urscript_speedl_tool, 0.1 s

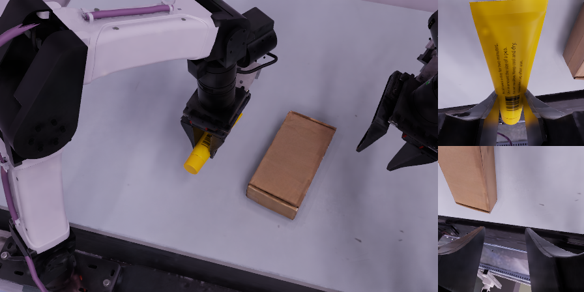R 243 570 330, -27 95 13, 85 30 -43, 50. L -22 635 381, -1 100 0, 89 1 -46, 27. Camera 723, 0 86 51, 100 0 0

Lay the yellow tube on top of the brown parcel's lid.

speedl(in_tool([0.000, 0.000, 0.000, 0.00, 0.00, 0.00]), a=5) # right
rq_move(108) # right
speedl(in_tool([0.057, 0.134, -0.002, 0.00, 0.02, 0.08]), a=5) # left
rq_move(195) # left
